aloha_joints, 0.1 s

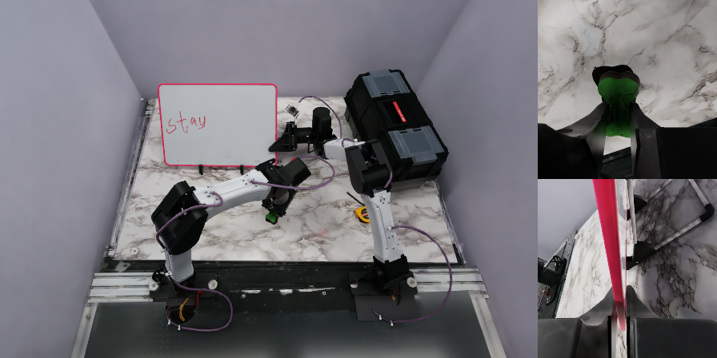R joints 18 142 95 36 -71 34, 462 23 85, 0 100 -6, 71 -4 -70, 5. L joints -55 104 78 -49 -7 -21, 219 15 76, 25 -14 -96, -54 -84 -2, 22. Camera -163 42 954, 49 0 -87, -1 -100 0
[-0.957, 1.816, 1.368, -0.852, -0.123, -0.367, 0.23, 0.322, 2.480, 1.652, 0.637, -1.247, 0.587, 0.05]

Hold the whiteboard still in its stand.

[-0.955, 1.860, 1.267, -0.711, -0.124, -0.346, 0.00, 0.322, 2.480, 1.652, 0.637, -1.247, 0.587, 0.00]
